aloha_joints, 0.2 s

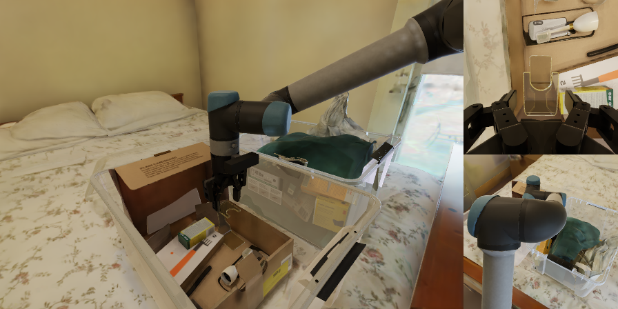R joints -155 -49 78 -117 -88 -154, 591 427 66, -3 2 -100, 3 100 2, 63. Camera 190 766 453, 68 -61 -41, -67 -74 -2
[-2.711, -0.861, 1.362, -2.049, -1.542, -2.685, 0.74]

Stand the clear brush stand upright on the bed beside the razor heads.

[-2.709, -0.841, 1.380, -2.085, -1.542, -2.683, 0.74]
